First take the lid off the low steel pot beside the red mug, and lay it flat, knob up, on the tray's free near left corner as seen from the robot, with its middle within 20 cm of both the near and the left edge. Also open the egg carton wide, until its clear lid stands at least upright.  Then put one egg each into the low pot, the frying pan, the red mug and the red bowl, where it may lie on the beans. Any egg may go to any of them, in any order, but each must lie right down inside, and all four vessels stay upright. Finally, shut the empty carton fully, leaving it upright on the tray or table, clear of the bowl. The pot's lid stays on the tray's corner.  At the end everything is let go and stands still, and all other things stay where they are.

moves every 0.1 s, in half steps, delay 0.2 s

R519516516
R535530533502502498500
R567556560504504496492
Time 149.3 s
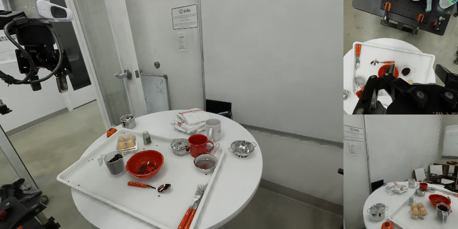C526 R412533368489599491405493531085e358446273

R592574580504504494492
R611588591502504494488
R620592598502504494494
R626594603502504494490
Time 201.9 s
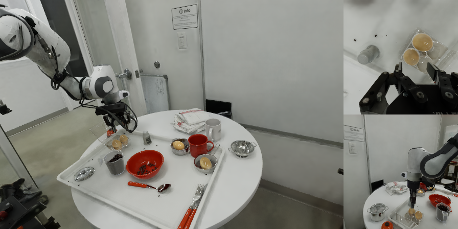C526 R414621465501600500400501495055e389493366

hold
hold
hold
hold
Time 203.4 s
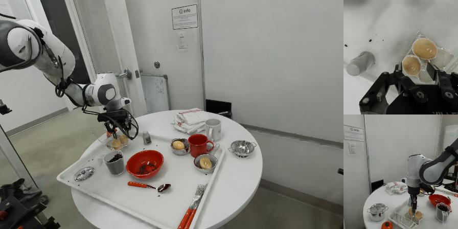C526 R413631463499600497400499495055e390499368

R505502514506504497500
R503502514506504497500
R503504512506504497500
R503504508504504496460
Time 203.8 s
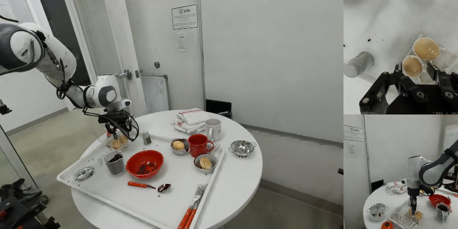C526 R413632463499600498400499495055e390501369

R502504504502504498460
R500502500500502498460
R500500500500500498460
R500500500500500498461
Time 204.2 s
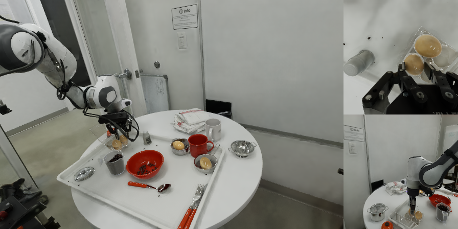C526 R413632464499600500400499497042e390501369

R500500498500500498461
R502500496498500498461
R502500496
R502500496
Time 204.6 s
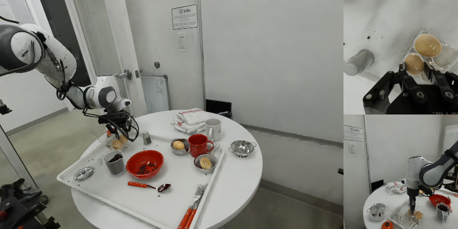C526 R413632465500600500400500497040e390501369

R502500496
R502500496
R500480494
R501462490
R501428488
R499398484
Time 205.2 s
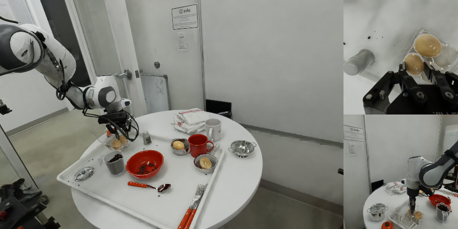C526 R413632465501600500400501497040e390500369

R520370478
R541352469
R584384449498498502490
R620424432
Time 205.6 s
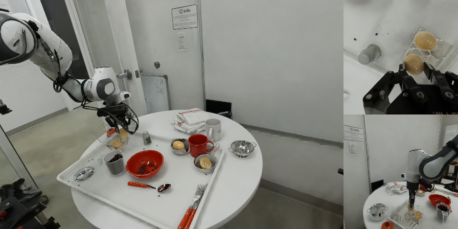C526 R416621466502600502400502498040e390495367

R645464418500496502490
R654486414
R651492420502494502490
R646490432504494500490
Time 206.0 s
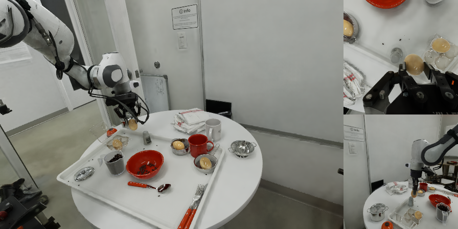C526 R436609459504600502400504499040e395487361

R643486440506494500490
R643486444506494498490
R647486448508494499490
R650488452508494499490
